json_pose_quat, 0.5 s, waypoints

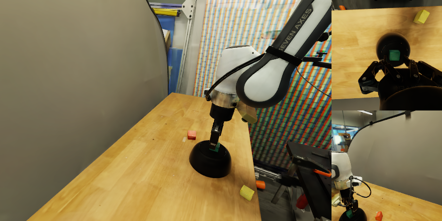R 496 -41 95, 2 0 -100, -3 100 0, 56. Camera 459 462 463, 40 -80 -45, -89 -46 3
{"arm": {"position": [0.496, -0.041, 0.095], "rotation": [0.009, -0.017, 1.000, 0.001], "gripper": 0.056}}

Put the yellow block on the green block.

{"arm": {"position": [0.439, -0.004, 0.116], "rotation": [0.001, -0.208, 0.978, 0.001]}}
